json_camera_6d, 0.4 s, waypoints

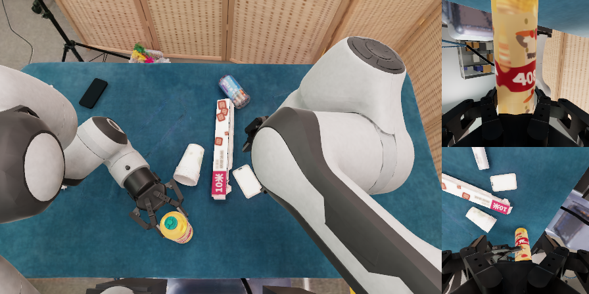R 73 45 586, -30 45 84, 36 87 -34, 85. L -114 185 683, 66 70 -27, 75 -61 26, 50. Camera 853, 1 -37 -93
{"right": {"position": [0.073, 0.045, 0.586], "rotation": [0.883, -0.206, 0.422, 0.364, 0.868, -0.338], "gripper": 0.085}, "left": {"position": [-0.114, 0.185, 0.683], "rotation": [-0.015, 0.369, 0.929, 0.749, -0.612, 0.255], "gripper": 0.050}}

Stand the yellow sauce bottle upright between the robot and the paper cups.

{"right": {"position": [0.073, 0.045, 0.586], "rotation": [0.882, -0.206, 0.423, 0.365, 0.868, -0.338], "gripper": 0.085}, "left": {"position": [-0.114, 0.188, 0.691], "rotation": [-0.014, 0.365, 0.931, 0.749, -0.613, 0.252], "gripper": 0.011}}
